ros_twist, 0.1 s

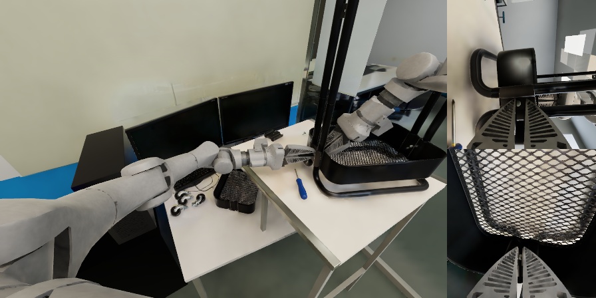R 651 -183 106, 9 50 -86, -95 -21 -22, 7. L 642 -140 109, 26 -96 -5, -6 -6 100, 16. Base. Head 13 36. Camera 47 35 547, 79 22 -58, 20 -98 -9

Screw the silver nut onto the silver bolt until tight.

right_twist: {linear: {x: -0.009, y: -0.011, z: 0.000}, angular: {x: -0.02, y: 0.04, z: 0.03}}
right_gripper: {position: 0.002}
left_twist: {linear: {x: -0.025, y: -0.041, z: 0.026}, angular: {x: -0.09, y: -0.04, z: -0.11}}
left_gripper: {position: 0.018}
cmd_vel: {linear: {x: 0.000, y: 0.000}, angular: {z: 0.00}}
head: {pan: 0.00, tilt: 0.00}
